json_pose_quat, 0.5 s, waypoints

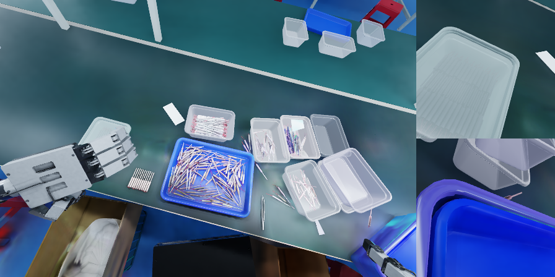R 226 -482 144, 57 -2 -82, -1 100 -4, 141, tips -102 -34 150, -164 -200 127, -135 -219 125, -105 -237 123. L 508 320 135, 63 17 -76, 61 -72 34, 105, tips -104 46 145, -135 171 142, -105 186 141, -74 198 139. Camera 348 62 631, 41 -12 -90, -9 -99 10
{"right": {"position": [0.226, -0.482, 0.144], "rotation": [0.299, -0.011, 0.954, -0.016], "gripper": 0.141, "thumb": [-0.102, -0.034, 0.150], "index": [-0.164, -0.200, 0.127], "middle": [-0.135, -0.219, 0.125], "ring": [-0.105, -0.237, 0.123]}, "left": {"position": [0.508, 0.320, 0.135], "rotation": [0.051, 0.862, 0.371, 0.341], "gripper": 0.105, "thumb": [-0.104, 0.046, 0.145], "index": [-0.135, 0.171, 0.142], "middle": [-0.105, 0.186, 0.141], "ring": [-0.074, 0.198, 0.139]}}

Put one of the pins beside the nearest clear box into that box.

{"right": {"gripper": 0.142}, "left": {"position": [0.450, 0.414, 0.118], "rotation": [0.016, 0.841, 0.150, 0.519], "gripper": 0.109, "thumb": [-0.103, 0.046, 0.145]}}
